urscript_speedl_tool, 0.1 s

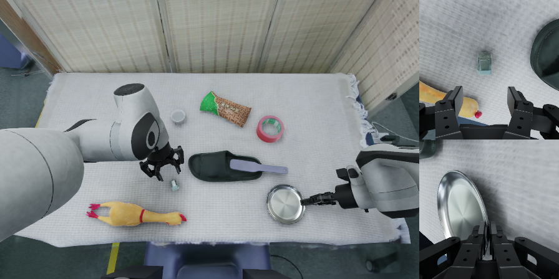R 349 801 114, -69 72 -4, 72 70 4, 4. L -124 723 195, 16 93 -34, 91 0 43, 50. Camera 832, 1 92 40, 100 -1 0

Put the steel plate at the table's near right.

speedl(in_tool([-0.004, 0.001, 0.002, 0.00, 0.00, 0.00]), a=5) # right
rq_move(255) # right
speedl(in_tool([0.000, 0.000, 0.000, 0.00, 0.00, 0.00]), a=5) # left
rq_move(106) # left
